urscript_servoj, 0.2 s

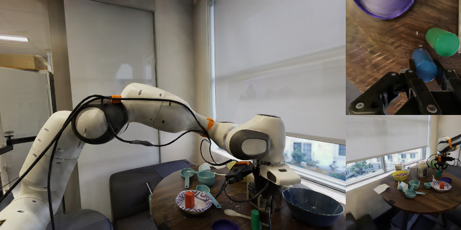R joints -13 26 -9 -88 3 113 43, 643 -232 46, 0 0 -100, 90 43 0, 30. Camera 166 -554 439, 44 89 -7, 89 -45 -3
servoj([-0.2224, 0.4528, -0.1513, -1.5307, 0.0607, 1.9803, 0.7577])
rq_move(169)

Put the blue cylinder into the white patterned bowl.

servoj([-0.2215, 0.4505, -0.1515, -1.5260, 0.0591, 1.9739, 0.7587])
rq_move(254)
